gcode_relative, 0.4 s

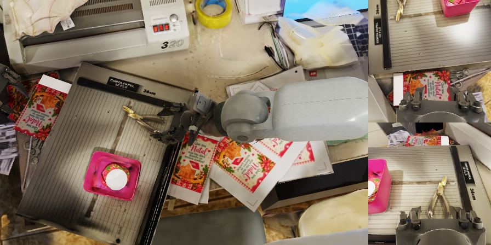R 454 71 71, 27 62 -74, 91 -41 -1, 61. L 529 394 147, -12 -19 -97, -85 53 0, 51. Camera 114 45 1022, 33 -5 -94, -14 -99 0

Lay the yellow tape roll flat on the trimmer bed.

T1 G91 G1 X58.8 Y-47.4 Z31.0 A0.7 B-0.2 C-8.9 S52.9
T2 G91 G1 X0.0 Y0.0 Z0.0 A0.0 B0.0 C0.0 S49.6
